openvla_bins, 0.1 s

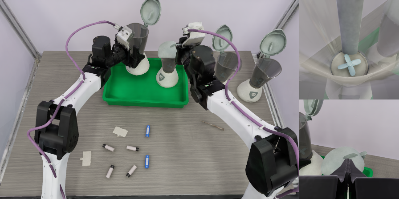R 106 -200 770, -23 -83 52, 97 -19 12, 0. L -51 -202 892, 70 -51 50, 71 61 -37, 60. Camera 850, 1 -50 -86

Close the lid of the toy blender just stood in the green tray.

128 128 128 128 128 128 0 128 130 132 128 128 128 61
